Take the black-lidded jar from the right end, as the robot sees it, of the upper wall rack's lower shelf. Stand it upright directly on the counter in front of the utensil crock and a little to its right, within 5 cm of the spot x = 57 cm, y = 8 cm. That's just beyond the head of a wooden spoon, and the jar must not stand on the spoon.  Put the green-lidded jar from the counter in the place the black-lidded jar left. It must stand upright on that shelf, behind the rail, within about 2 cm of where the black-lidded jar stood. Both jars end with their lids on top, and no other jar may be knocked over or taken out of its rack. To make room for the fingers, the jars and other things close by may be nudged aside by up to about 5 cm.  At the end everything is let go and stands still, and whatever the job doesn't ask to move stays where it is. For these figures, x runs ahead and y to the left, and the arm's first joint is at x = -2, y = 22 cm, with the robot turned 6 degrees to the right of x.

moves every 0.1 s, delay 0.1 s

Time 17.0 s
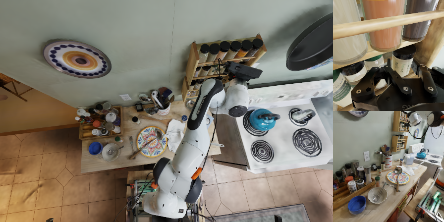C573 R599662369529534589595503468053e511657223

R500503505
R500502503
R500502503498500498460
R500502502498500498460
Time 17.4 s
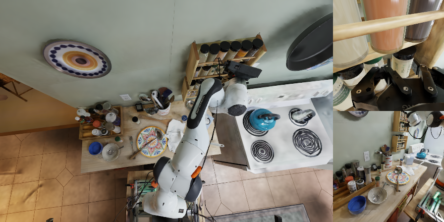C573 R598662370530534589595502468050e511657224

R500502502498500498460
R499502501499500499460
R499502501499500500460
R499502500499500500460
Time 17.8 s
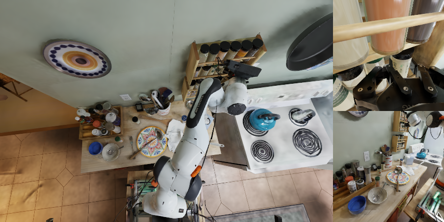C573 R599662371531535589595500467045e511658225

R499502500
R499502500
R499502500
R499502500
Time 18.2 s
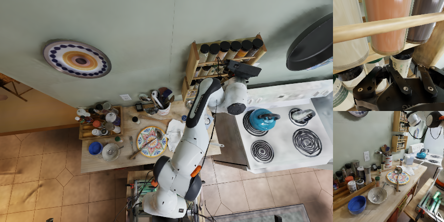C573 R599662371531535589594500467045e511658225

R499502500
R499502500
R499502500
R499502500
R499502500
R499502500
R499502500
R499502500
R499502500
R499502500
R499502500
R499502500
R499502500
R499499498501499501490
R500496495503499501490
R500495493506499501490
R500493491509499501490
R501493490511498501490
R501492488513498500490
R502492486513499500490
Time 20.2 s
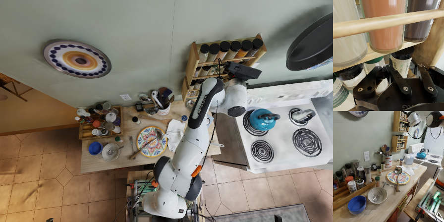C573 R599662371528529591595505469045e512658224

R502492486513499500490
R501493485513500500490
R502493485513500500490
R502494485513500499490
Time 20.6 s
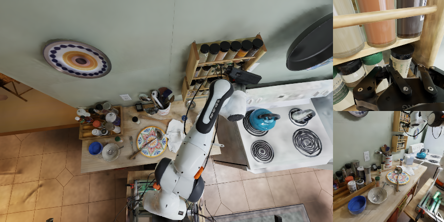C573 R599662370525518595596511473045e513657223

R502494485513500499490
R501495485512499499490
R501496485512498499490
R501496485512498499490
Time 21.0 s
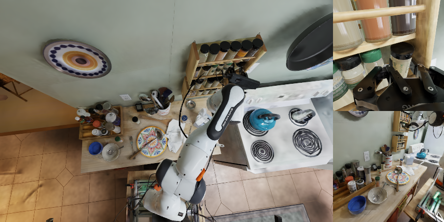C573 R599662370523505597596516476045e515656221

R501497485512499499490
R502497485511499499490
R502497485510500499490
R502498486510500499490
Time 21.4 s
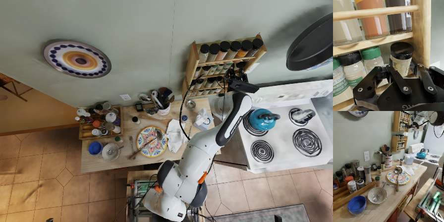C573 R599662369519494598597519482045e516656220

R502498486510500499490
R503496484509501498490
R503494483508501498490
R503491482507501498490
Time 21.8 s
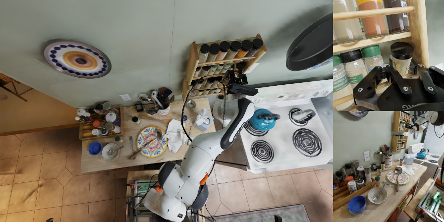C573 R599662368516484597597520487045e517655218

R504489480507502499490
R504486479508502499490
R505483478510502499490
R505477475511502498490
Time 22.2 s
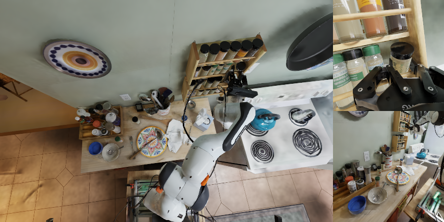C573 R599662366514478597597521491045e517655217

R506472473512501498490
R507465468509502498490
R507460464506502497490
R506455458500502496490
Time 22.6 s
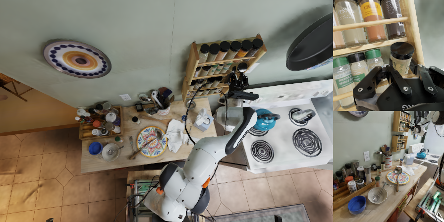C573 R599658363511471595598521495045e517653215

R505452452496501495490
R495461438486497493490
R484472428477494492490
R469492424473493491490
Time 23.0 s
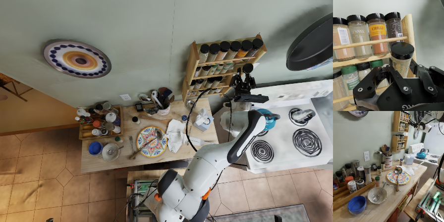C573 R599650354504479598599514499045e515650208

R457506423474493491490
R447529437481495493490
R440547451487496495490
R436559463492496497490
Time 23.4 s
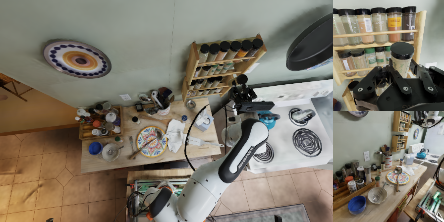C573 R589654336494505600600506506045e508644192

R435565470493497496490
R436563471494497494490
R439559471496498494490
R441554471497498494490
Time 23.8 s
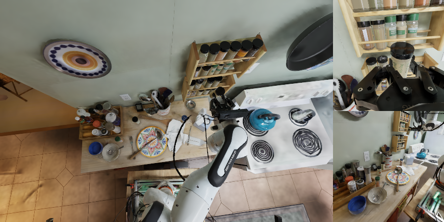C573 R569677331486516598599507514045e502642183

R443552471498499494490
R444552472498499493490
R444552473498499493490
R445552474498499493490
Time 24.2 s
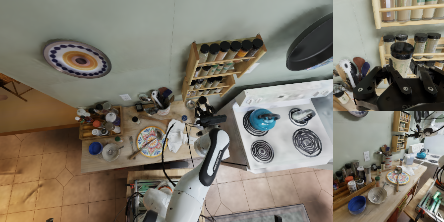C573 R551699326480522595598506520045e499642177

R446552475497499493490
R447553476497499493490
R448553477497499493490
R452556480498499493490
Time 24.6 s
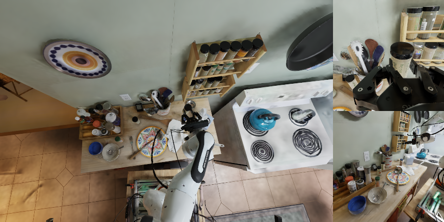C573 R529722320474529592597505526045e497642176

R455558483498500493490
R463564490498501493490
R469570496498502494490
R477576504500504495490
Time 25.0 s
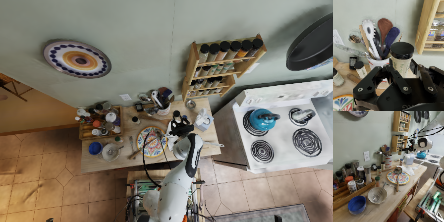C573 R515740315473533590596505528045e497642179

R483579511501504495490
R490574514501505495490
R494567515501505495490
R499547516501504495490
